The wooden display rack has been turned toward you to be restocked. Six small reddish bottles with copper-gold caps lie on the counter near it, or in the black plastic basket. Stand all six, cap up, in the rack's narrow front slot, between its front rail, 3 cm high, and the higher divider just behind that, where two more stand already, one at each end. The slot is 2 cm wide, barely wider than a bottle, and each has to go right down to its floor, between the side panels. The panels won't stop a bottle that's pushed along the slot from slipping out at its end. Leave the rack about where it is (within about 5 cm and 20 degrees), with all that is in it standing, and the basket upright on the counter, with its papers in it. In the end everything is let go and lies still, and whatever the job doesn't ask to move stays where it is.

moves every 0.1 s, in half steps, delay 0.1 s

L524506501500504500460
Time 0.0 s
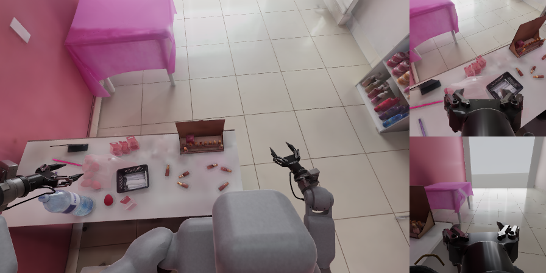C565 R587729348469528591595502532088e608739195 L369692303525582551591498459088e405628192

L546514504500506500460
L563522504500508500460
L568528504500510500468e524480493
L562526503500508500480e523476499
L559532500497506501491
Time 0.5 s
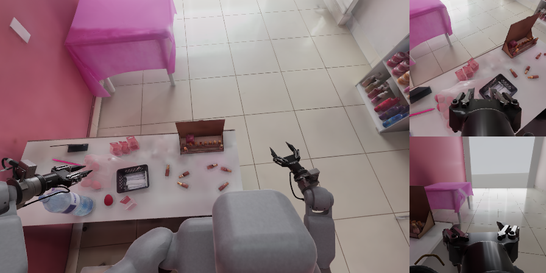C565 R587729348469528591595502532088e608739195 L384698305527582550588499453028e408627190

L565536501498508499500
L567534502499508497500
L564534502499508497500
L564536502500508500500e510492498
L564534502500508500500e511490501
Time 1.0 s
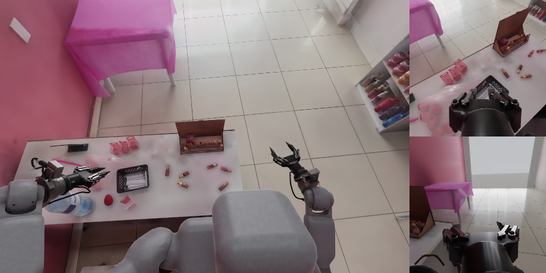C565 R587729348469528591595502532088e608739195 L399706306531582548585499447027e410626188

L564538498498508499500
L567538502498510499500
L564536502500510500500
L566536503501508498500
L568538504501508498500
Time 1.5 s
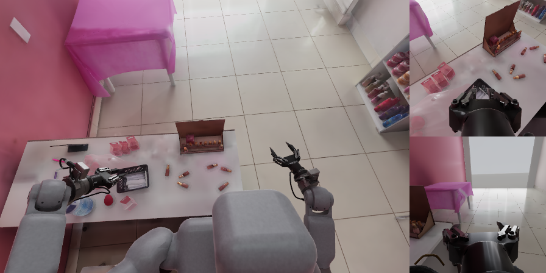C565 R587729348469528591595502532088e608739195 L414715307534582546581499442027e409626189

L564538502501510498500
L565538501499510497500
L566540503501508498500e486500518
L564538502500508500500e485498519
L565540501498510499500
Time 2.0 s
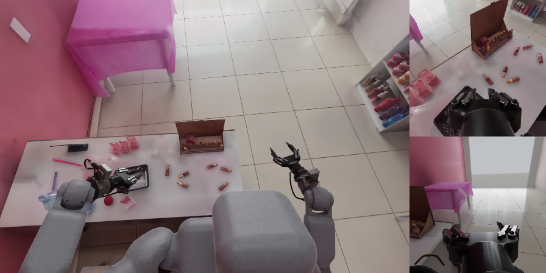C565 R587729348469528591595502532088e608739195 L428724308537582544578499437027e406628191

L564542502499510497500
L564540500499508497500
L563540502500510500500
L564544502500510500500
L558540501499508497500
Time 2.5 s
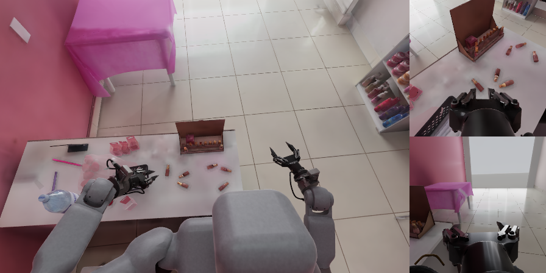C565 R587729348469528591595502532088e608739195 L443734310540581542573500432027e399632198

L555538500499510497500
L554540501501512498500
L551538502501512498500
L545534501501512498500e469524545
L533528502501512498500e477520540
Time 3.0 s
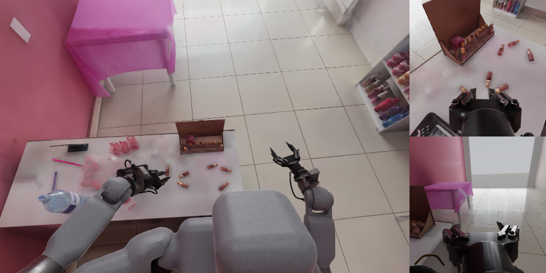C565 R587729348469528591595502532088e608739195 L456745310546580539565499424027e389639208

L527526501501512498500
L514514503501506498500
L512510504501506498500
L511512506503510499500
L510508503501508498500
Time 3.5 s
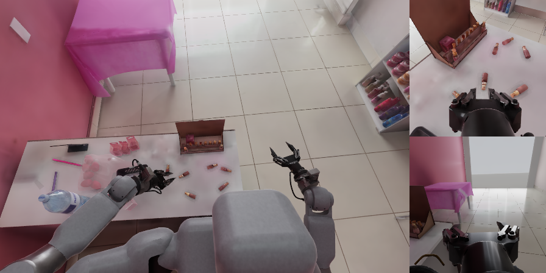C565 R587729348469528591595502532088e608739195 L459749311549579536559499419027e385644214

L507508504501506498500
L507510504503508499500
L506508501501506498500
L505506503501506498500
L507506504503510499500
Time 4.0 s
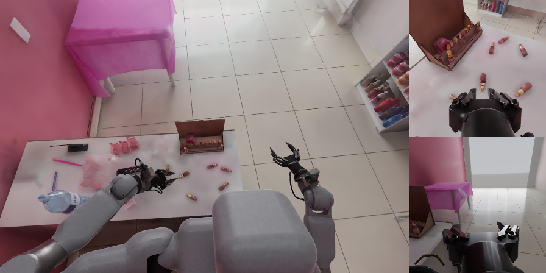C565 R587729348469528591595502532088e608739195 L461751311552579533554500416027e383647216

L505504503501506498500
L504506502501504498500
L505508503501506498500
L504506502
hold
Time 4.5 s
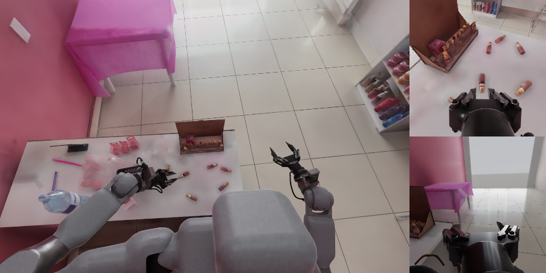C565 R587729348469528591595502532088e608739195 L462752312554578532551500414027e382651219

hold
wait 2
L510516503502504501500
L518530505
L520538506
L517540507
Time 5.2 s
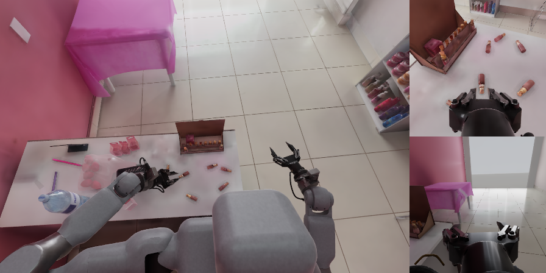C565 R587729348469528591595502532088e608739195 L465758313554578531549501413027e380657221

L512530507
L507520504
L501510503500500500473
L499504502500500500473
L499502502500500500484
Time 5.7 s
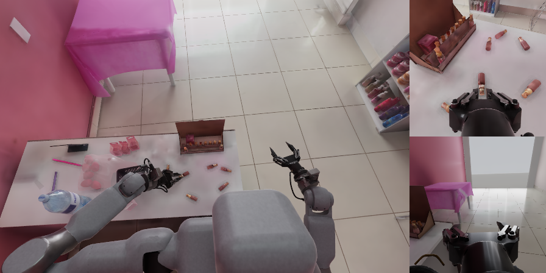C565 R587729348469528591595502532088e608739195 L466762314555578531549501413014e378663224

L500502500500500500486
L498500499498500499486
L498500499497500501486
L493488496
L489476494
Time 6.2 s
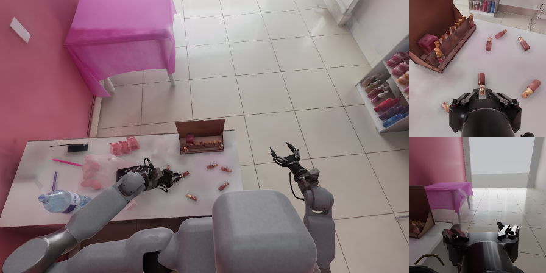C565 R587729348469528591595502532088e608739195 L465760313554578530549500413014e378661223

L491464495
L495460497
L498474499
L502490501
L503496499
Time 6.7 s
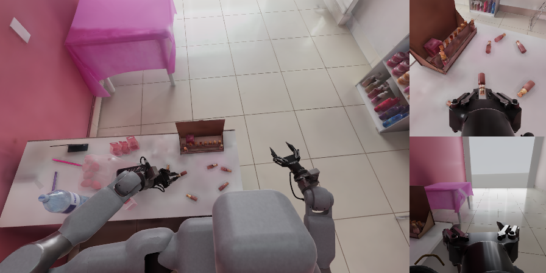C565 R587729348469528591595502532088e608739195 L464755313554578530549500413014e380656221

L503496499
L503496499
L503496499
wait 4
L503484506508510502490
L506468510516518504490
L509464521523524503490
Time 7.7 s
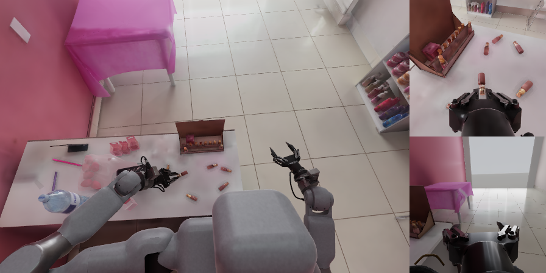C565 R587729348469528591595502532088e608739195 L465752313556577531543506410014e380656221

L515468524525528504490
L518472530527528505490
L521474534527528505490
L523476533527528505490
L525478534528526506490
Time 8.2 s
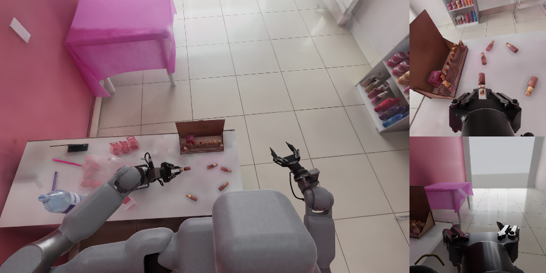C565 R587729348469528591595502532088e608739195 L470745320560573533516530406014e378662222

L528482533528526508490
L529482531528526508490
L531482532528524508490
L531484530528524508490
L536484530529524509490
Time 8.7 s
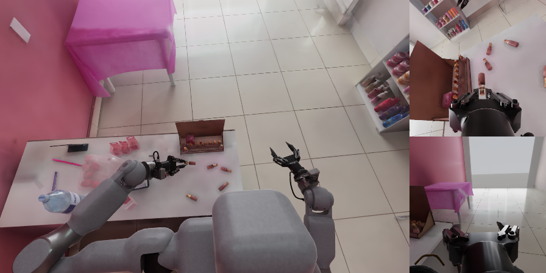C565 R587729348469528591595502532088e608739195 L477741328562569537491553416014e376677228

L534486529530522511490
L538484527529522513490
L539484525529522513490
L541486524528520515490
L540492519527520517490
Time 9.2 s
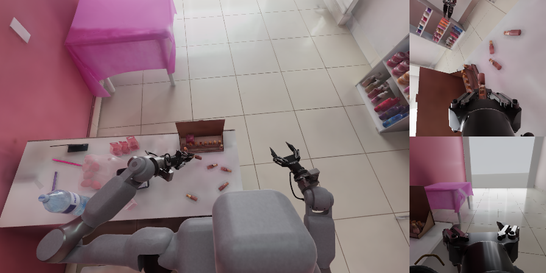C565 R587729348469528591595502532088e608739195 L484738336559568544467570436014e378695238

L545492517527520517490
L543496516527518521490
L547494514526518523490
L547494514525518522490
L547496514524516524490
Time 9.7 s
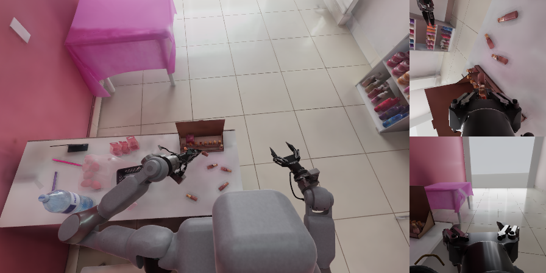C565 R587729348469528591595502532088e608739195 L494736341553567552444573461014e383708252

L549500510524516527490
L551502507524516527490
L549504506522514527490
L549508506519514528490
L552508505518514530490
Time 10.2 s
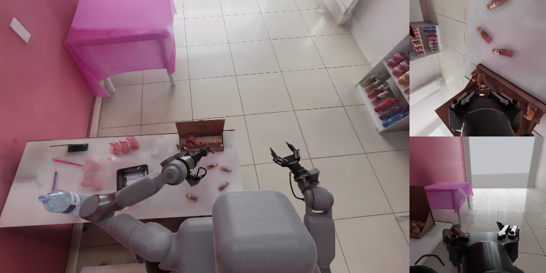C565 R587729348469528591595502532088e608739195 L504736345541568561423561484014e392714270

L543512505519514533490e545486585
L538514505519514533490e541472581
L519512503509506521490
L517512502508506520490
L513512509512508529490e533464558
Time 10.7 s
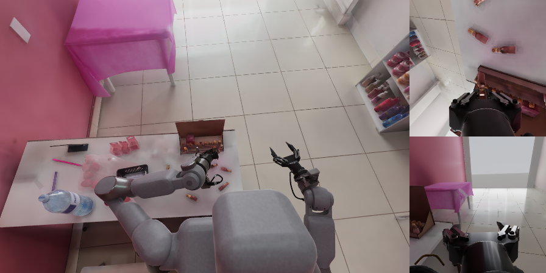C565 R587729348469528591595502532088e608739195 L511739347528568568408539498014e403711288

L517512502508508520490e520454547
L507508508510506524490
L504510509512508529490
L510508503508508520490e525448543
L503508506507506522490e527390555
